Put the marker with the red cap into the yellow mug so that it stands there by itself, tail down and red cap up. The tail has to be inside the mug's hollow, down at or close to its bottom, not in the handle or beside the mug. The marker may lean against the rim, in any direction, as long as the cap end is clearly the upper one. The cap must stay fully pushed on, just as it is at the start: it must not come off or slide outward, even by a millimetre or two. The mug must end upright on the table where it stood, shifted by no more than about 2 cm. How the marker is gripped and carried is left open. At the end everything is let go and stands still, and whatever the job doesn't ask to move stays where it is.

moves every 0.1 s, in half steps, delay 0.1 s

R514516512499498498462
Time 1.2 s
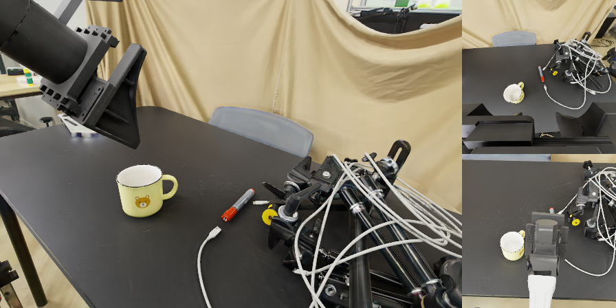C527 R465538335550566556574501433074

R525534523498496497462
R550568545492492493476
R566604560485488494500
R577630567482486493509
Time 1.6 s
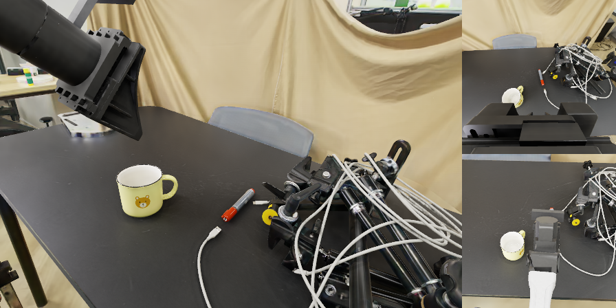C527 R471543341551564557575498434040

R579632568484486492500
R581620569487484487500
R585610571491484484500
R586608573491482484500
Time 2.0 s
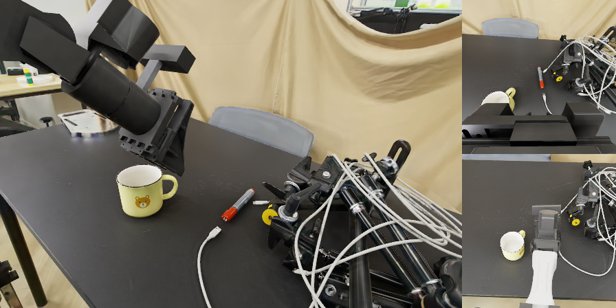C527 R484567353549569554580490441035

R587604577491482484500
R583580575492484483500
R574560570495484481500
R557540555498488484500
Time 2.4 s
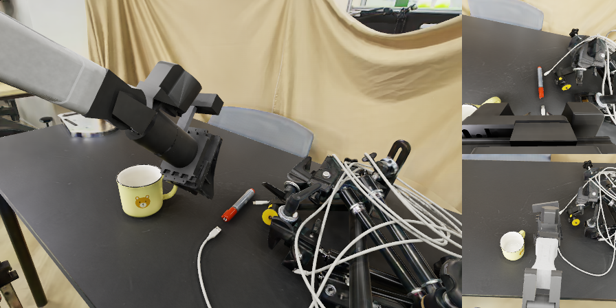C527 R494580362548570553583483447035

R542532541499492488500
R528528527498494494500
R518526517
R509524508
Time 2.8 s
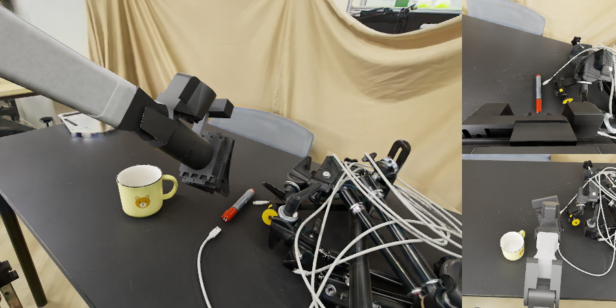C527 R500582368550566555583480449035

R504524505
R501524502
R500524500
R500524500
R500524500
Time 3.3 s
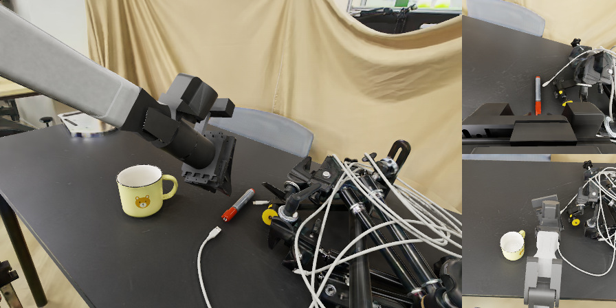C527 R500582368550566556584479449035

R499522498
R499514498
R500504500
hold
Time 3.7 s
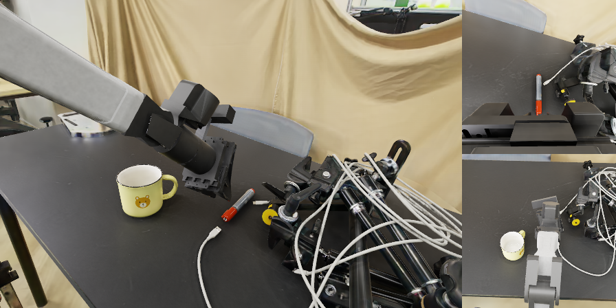C527 R500585368549568555584479450035

hold
R510506513504500499500
R518512524508498497500
R534524544512496493500
R541534557518494491500
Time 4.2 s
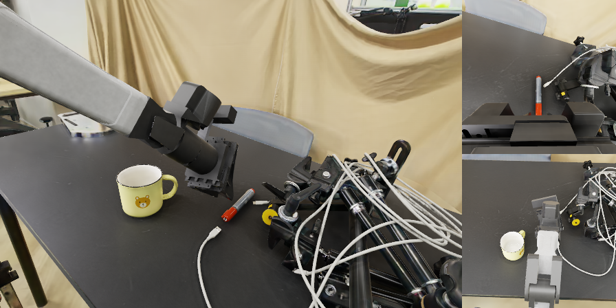C527 R502587371550566557584479450035

R544536557520494490500
R541534550521494489500
R532524536517496489500
R528516527513498490500
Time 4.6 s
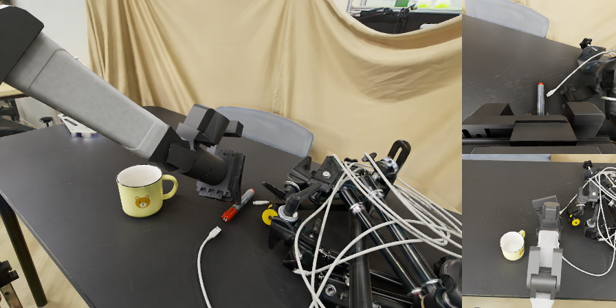C527 R507597378550560562585480451035

R522504519510498493500
R517498512506498495500
R510494507505500496500
R507496502
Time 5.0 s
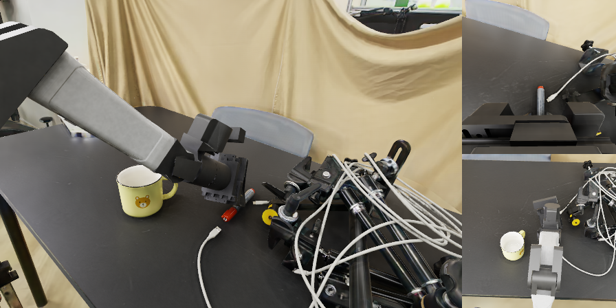C527 R509597380551557564585479451035

R506500501
hold
hold
hold
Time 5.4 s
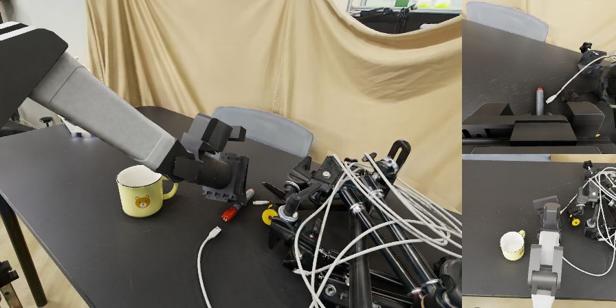C527 R510597380551556565585479451035

hold
hold
hold
hold
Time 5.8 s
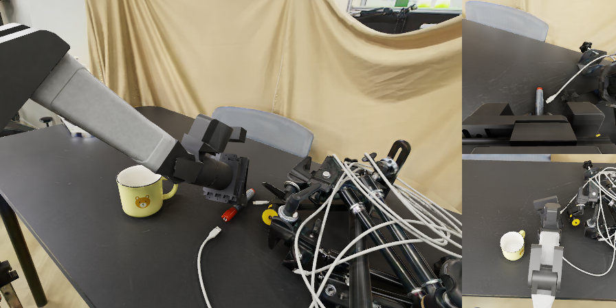C527 R510597380552556565584479451035

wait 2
R498500501500500500493
R500502500500500500493
R500502500500500500489
hold
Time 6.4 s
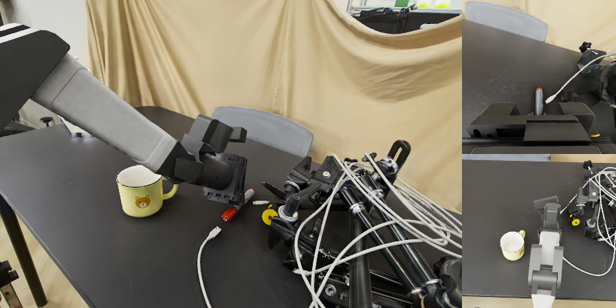C527 R510597380552556565584479451025

R500504500501500502475
R500502500500500500483
R500502500500500500486
R499502498500500500486
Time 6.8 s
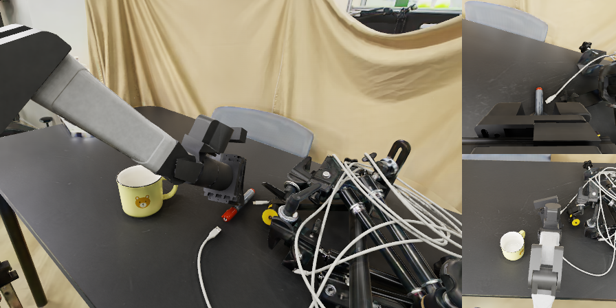C527 R510597380552556565584479451015

R499502498500500500486
R496482498
R492464496
R474424492488492501490
R455384487476484501490
R433352478459472499490
R419332479452462494490
R397344473445454494490
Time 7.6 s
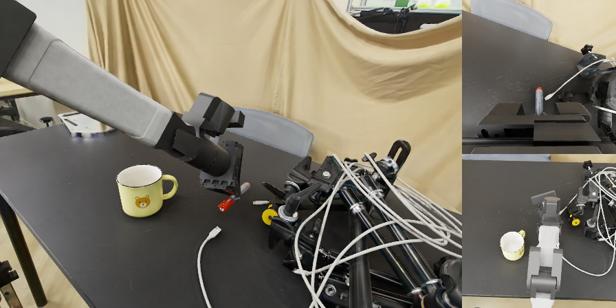C527 R505582379546565561589474462015

R380376456436450499490
R370416436428450502490
R366438421424450503490
R367450415424450500490
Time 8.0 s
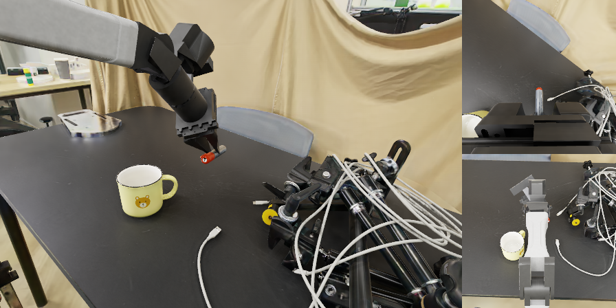C527 R490565379533578554594465493015

R370448416429448499490
R379450421433446498490
R389456424436444496490
R412470431444450495490
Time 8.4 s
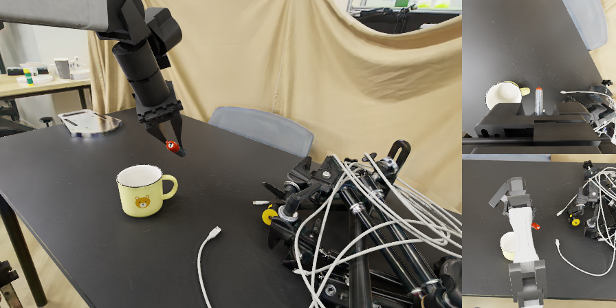C527 R470560373519592533590470533015

R429486436449454496490
R450494445459464496490
R469498456468472497490
R482496466478480497490
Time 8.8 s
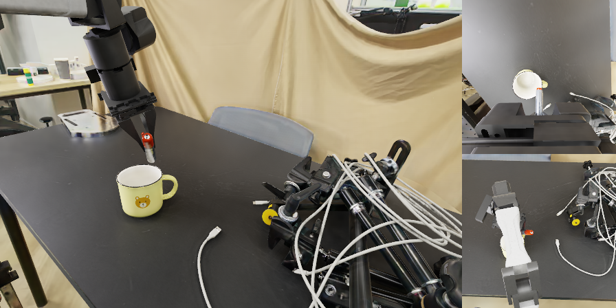C527 R462560368514597520582477552015

R488496474482486496490
R491496482488490497490
R491494484490492497490
R493494488492494496490
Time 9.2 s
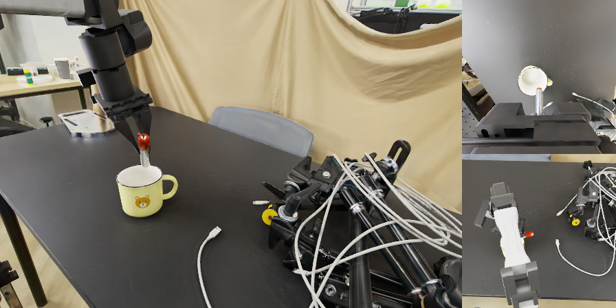C527 R461560366514598517580479556015

R493494488492496496490
R494494489495496496490
R494496489495496496490
R496496491495496496490
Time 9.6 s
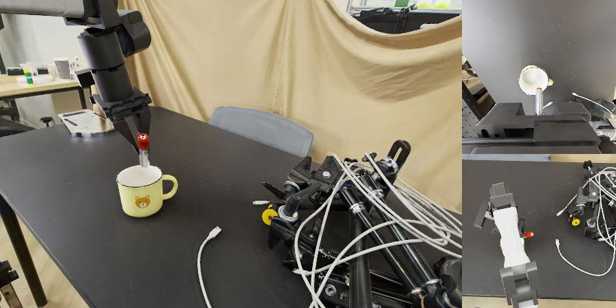C527 R461560366514598516580479557015

R496496491
R497496490
R500498493
R499498496
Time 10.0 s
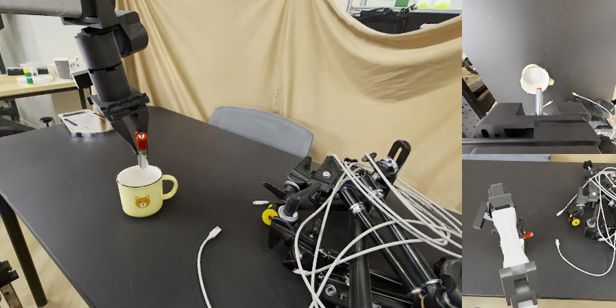C527 R460560365515598514579480558015

R499496496
R499494498
R500492500
R501488502
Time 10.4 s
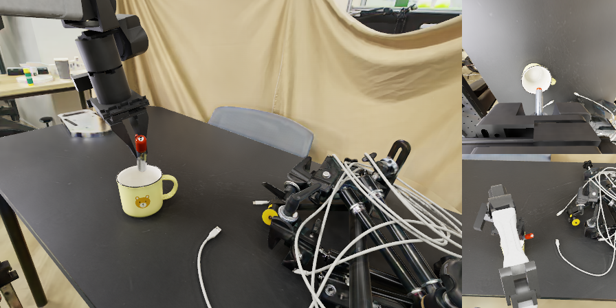C527 R460561365515598513579481559015

R501488502
R501490502
R501494502
hold
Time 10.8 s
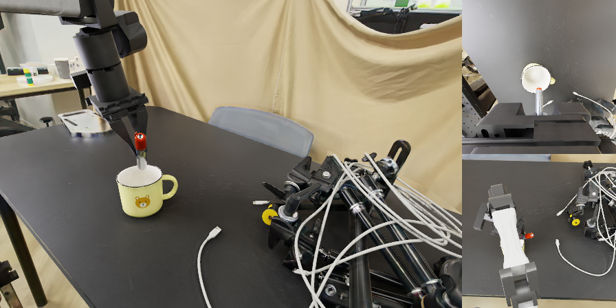C527 R460560365515598514578479558015

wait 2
R499520511496496501490
R496538518490492500490
R490570530480484497490
R486600544470478498490
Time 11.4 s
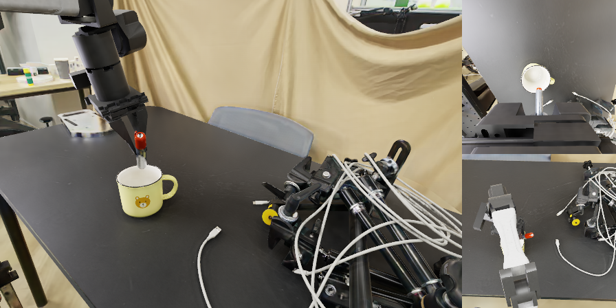C527 R460561366516598513577480560015

R484614545468476497490
R486610541470478498490
R493584523479486499490
R499562518490492497490
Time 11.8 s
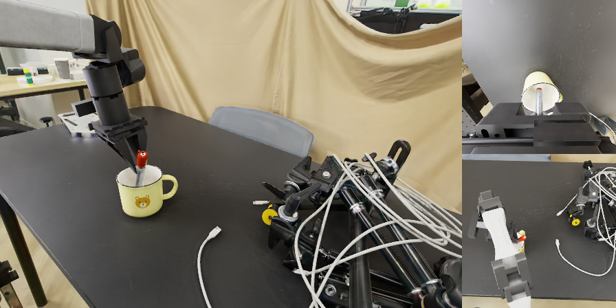C527 R456577372515599500569490571015

R503544513495496496490
R501538512
R496538505494498499490
R496538501493498500490
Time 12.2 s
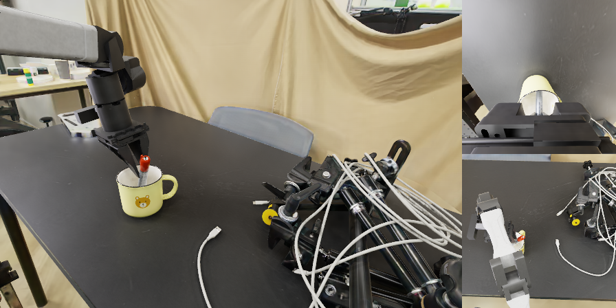C527 R457578374517599502569487571015

R496538498491498502490
R496534498491500502490
R496534498491500502490
R496534498491500502490
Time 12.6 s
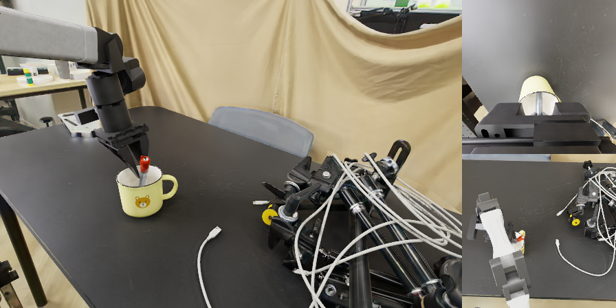C527 R457579373517599502569487572015

R496530498493500500490
R497520500
R500506500
hold
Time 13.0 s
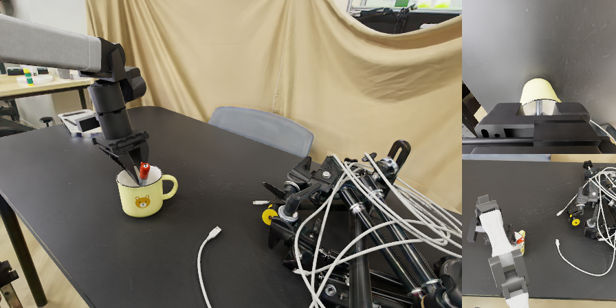C527 R456582373516599499568490572015

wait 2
R502500499500500500517
R502500499500500500517
R499500498500500500517
R499500498
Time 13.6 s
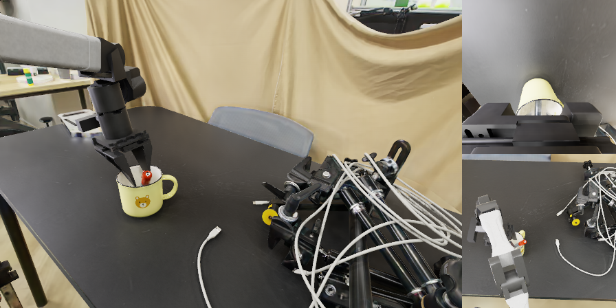C527 R457582373517599498568490572031

hold
hold
R497486500
R496472501503502500500
R491446502511510501500
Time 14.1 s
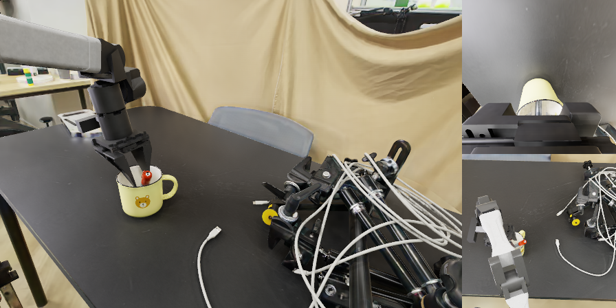C527 R456582373517599498569490572031

R488422504520516503500
R485406507530522502500
R482394509537526502500
R484396509537526502500
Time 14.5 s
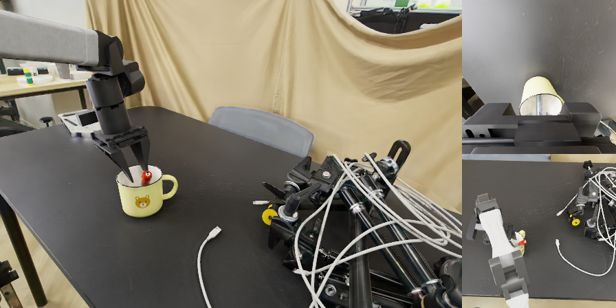C527 R455576373517599503574486566031

R484412509535524503500
R488440507526518505500
R490456507521514504500
R491468504514508505500
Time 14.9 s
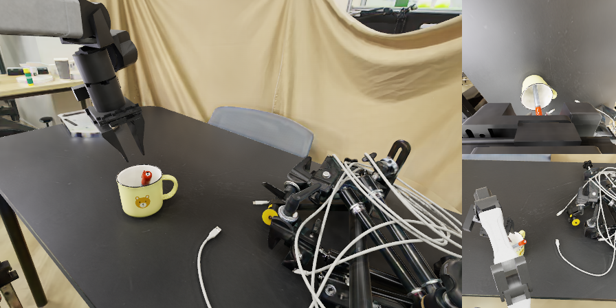C527 R454567374518598513580478556031

R492474503511504504500
R494474502511502504500
R494474502510502503500
R494474502510502503500
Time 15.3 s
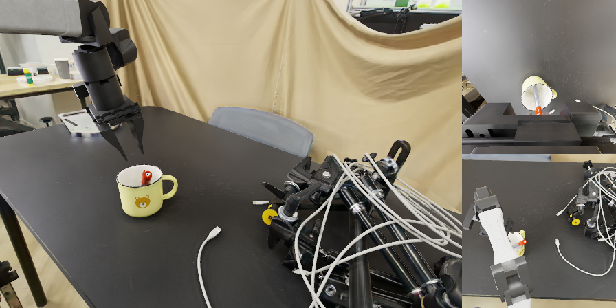C527 R454567374517598513581478555031

R496472501510502503500
R497474502510502503500
R497480502507500500500
R497490502
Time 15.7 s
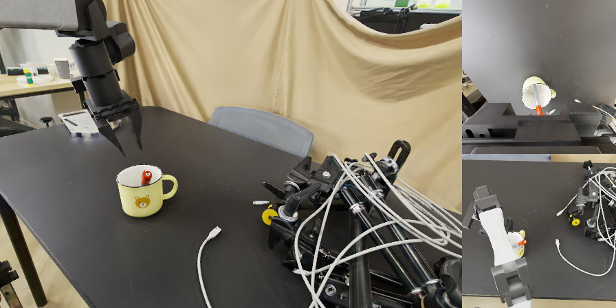C527 R453563374517597518581476553031

hold
R502506499
R502508499
R502506499
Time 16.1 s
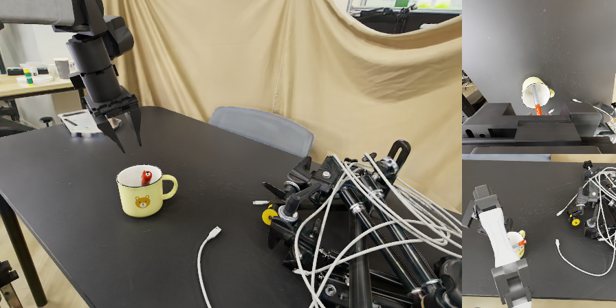C527 R453563374517597518581476553031

R502506499
R502504499
hold
hold
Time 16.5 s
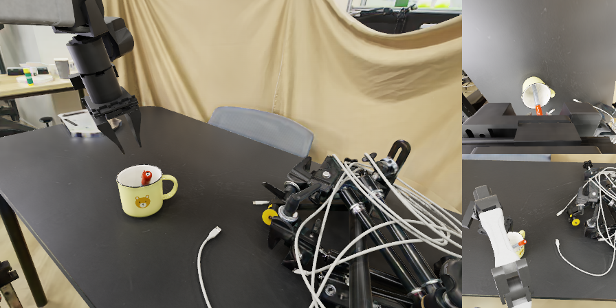C527 R453563374517597518581476553031

hold
hold
hold
hold
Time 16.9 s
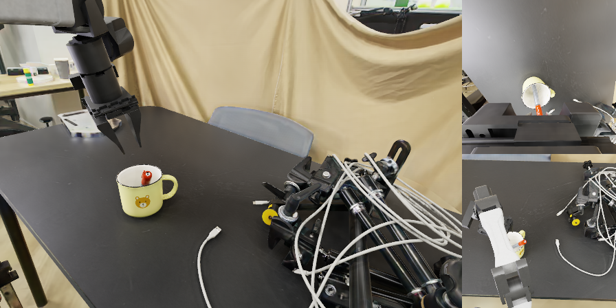C527 R453563374517597518581476553031

hold
hold
hold
hold
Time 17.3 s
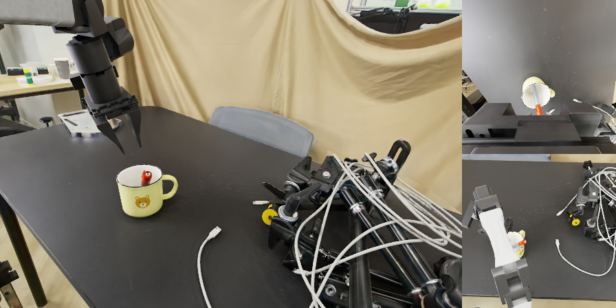C527 R453563374517597518581476553031

hold
hold
hold
hold
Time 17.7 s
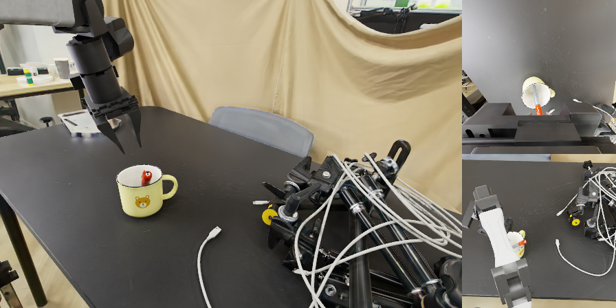C527 R453563374517597518581476553031

done
